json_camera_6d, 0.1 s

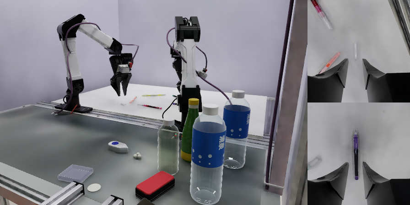R 170 -29 1197, 41 90 15, -21 25 -94, 30. L -167 -51 1198, 33 91 -24, -82 15 -55, 31. Camera 325, 0 -97 -26
{"right": {"position": [0.170, -0.029, 1.197], "rotation": [0.885, -0.358, -0.296, -0.213, 0.255, -0.943], "gripper": 0.030}, "left": {"position": [-0.167, -0.051, 1.198], "rotation": [0.468, -0.379, -0.798, -0.821, 0.148, -0.552], "gripper": 0.031}}

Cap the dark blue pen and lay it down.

{"right": {"position": [0.170, -0.029, 1.197], "rotation": [0.885, -0.358, -0.296, -0.213, 0.255, -0.943], "gripper": 0.030}, "left": {"position": [-0.164, -0.047, 1.204], "rotation": [0.475, -0.373, -0.797, -0.816, 0.152, -0.558], "gripper": 0.032}}
